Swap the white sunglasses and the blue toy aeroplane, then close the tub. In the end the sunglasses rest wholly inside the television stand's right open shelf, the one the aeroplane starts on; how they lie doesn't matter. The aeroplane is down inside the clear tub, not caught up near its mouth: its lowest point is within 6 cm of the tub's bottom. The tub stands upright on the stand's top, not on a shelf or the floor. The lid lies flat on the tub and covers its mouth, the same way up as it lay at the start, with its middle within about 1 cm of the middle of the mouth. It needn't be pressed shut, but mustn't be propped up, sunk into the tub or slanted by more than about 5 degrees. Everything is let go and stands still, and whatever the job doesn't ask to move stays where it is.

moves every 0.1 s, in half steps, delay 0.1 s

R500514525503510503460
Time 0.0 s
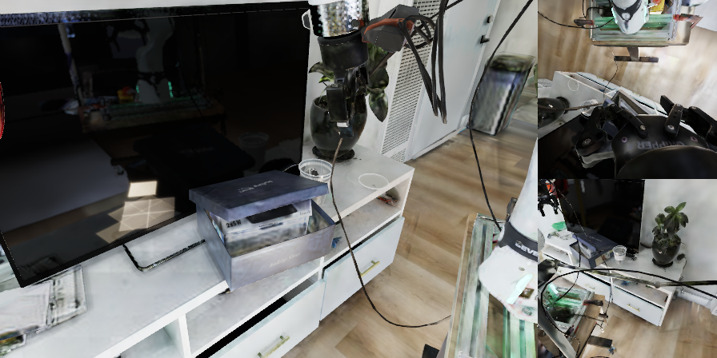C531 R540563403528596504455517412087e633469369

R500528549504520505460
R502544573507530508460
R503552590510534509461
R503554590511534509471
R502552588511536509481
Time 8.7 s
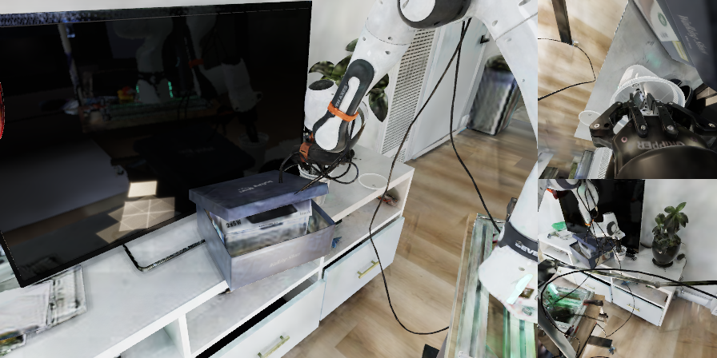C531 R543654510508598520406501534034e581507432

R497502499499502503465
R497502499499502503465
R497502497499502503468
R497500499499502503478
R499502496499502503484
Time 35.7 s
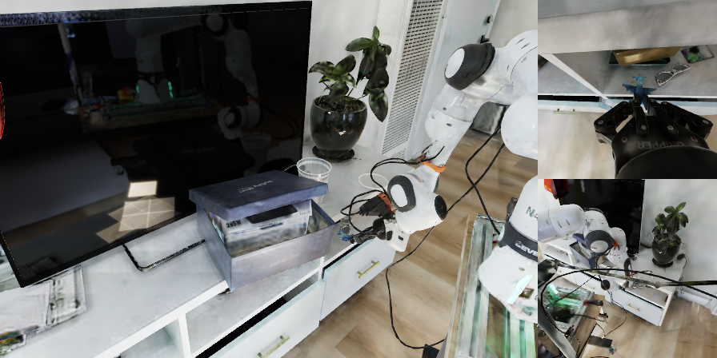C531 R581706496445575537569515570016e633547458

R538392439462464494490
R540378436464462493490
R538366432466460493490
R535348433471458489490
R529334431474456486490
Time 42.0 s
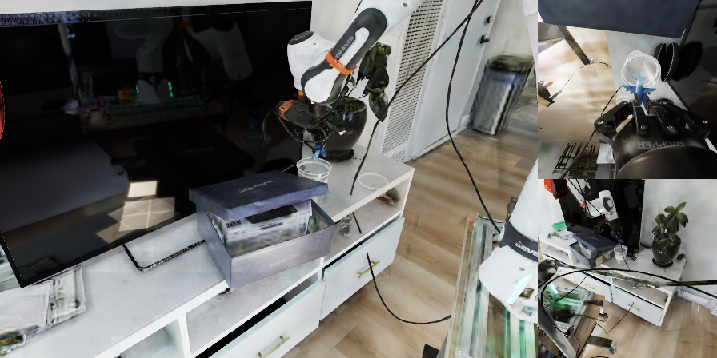C531 R545622509527594519439501579016e587492421

R482608521
R482614521
R484586522
R486578522505504503490
R486566522506506504490
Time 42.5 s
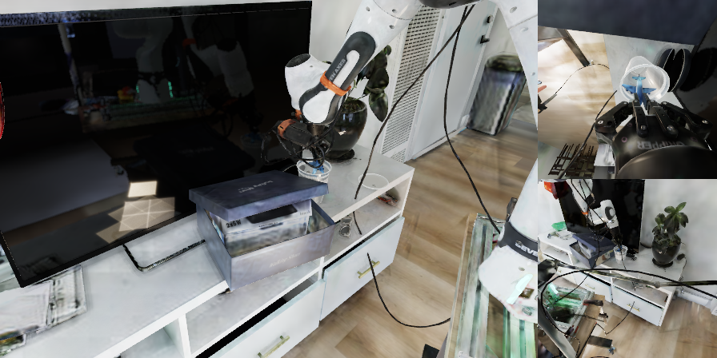C531 R544638509527595518437503578016e582499426

R486562520506506504490
R487558517506506504490
R488554515505506503490
R488548515505506503490
R486538513505506503490
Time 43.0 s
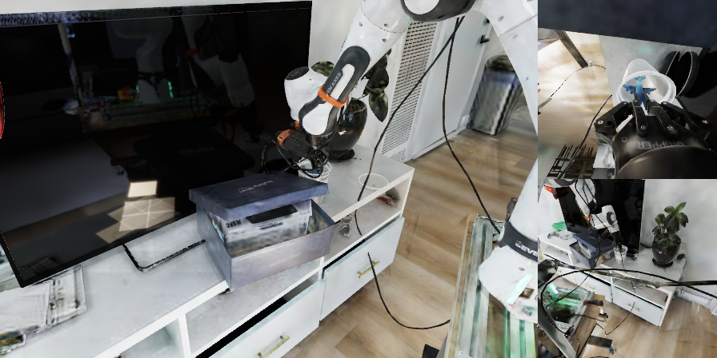C531 R544646510527595518437503578016e580504429

R486534513506506504490
R486532513506506504490
R487534513506506504490
R489536512506506504490
R489534510505506503490
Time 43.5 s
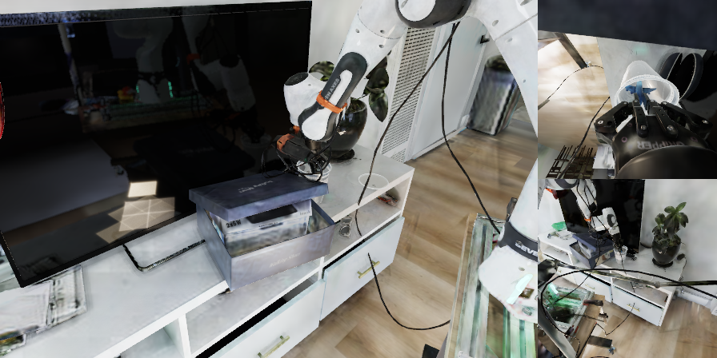C531 R544649510526595518437503578015e579507430

R489528510505506503490
R487522511505506503490
R487518511508506504490
R489516510508506504490
R488516508505506503490
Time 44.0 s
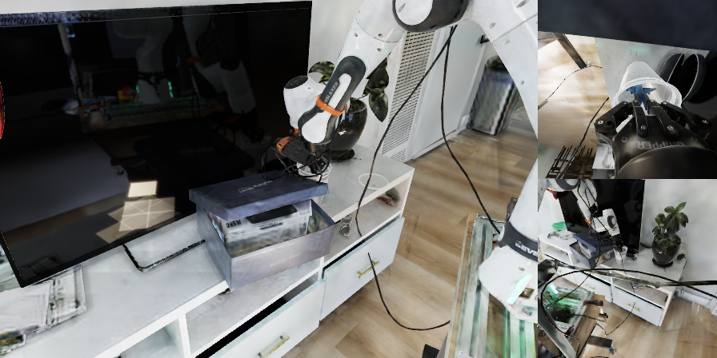C531 R543651511526595519437502578015e578508430

R491514505505506503490
R493512504
R495506504
hold
hold
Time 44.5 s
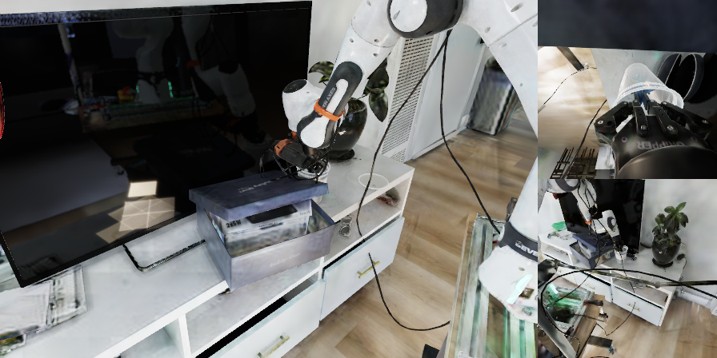C531 R542653511526594520439500580015e576510430

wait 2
R501498497
R501498497
R501498497
R501498497
R501498497
R501498497
R501498497
R501498497
R501498497
R501498497
R501498497
R501498497
R501498497
R501496497497500499514
R501496497497500499510
